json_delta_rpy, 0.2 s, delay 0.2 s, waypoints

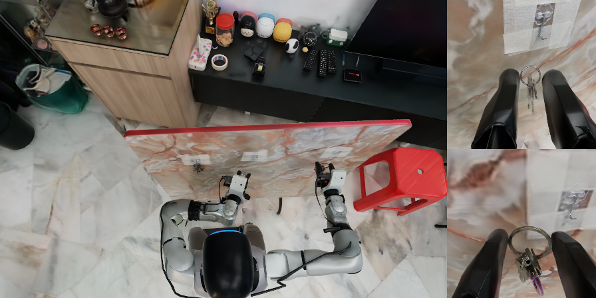R 314 -370 492, 93 -6 -35, -7 -100 -1, 33. L 304 -71 477, 83 -35 -43, -38 -92 2, 17. Camera 53 17 1440, 35 -2 -94, -5 -100 0

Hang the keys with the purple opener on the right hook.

{"right": {"position": {"x": -5.1, "y": -13.5, "z": -3.7}, "rotation": {"roll": -0.9, "pitch": 1.6, "yaw": -2.2}, "grip": 0.31}, "left": {"position": {"x": 3.1, "y": 0.7, "z": 1.7}, "rotation": {"roll": 0.6, "pitch": -0.2, "yaw": 0.2}, "grip": 0.02}}
